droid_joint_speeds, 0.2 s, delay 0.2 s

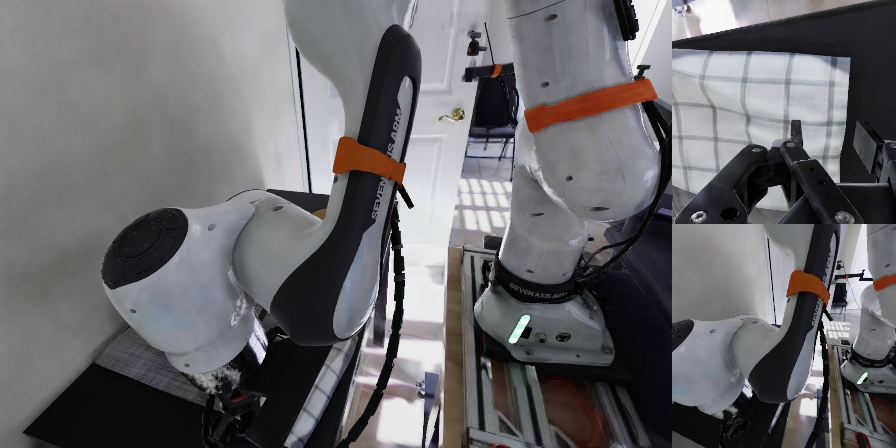R joints 7 21 34 -133 -29 138 73, 361 304 80, -4 -17 -98, 17 97 -18, 45. Camera 175 506 552, 28 -79 -54, -95 -30 -4

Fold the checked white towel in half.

[0.07, 0.11, -0.08, 0.03, -0.10, 0.06, 0.10, 0.50]
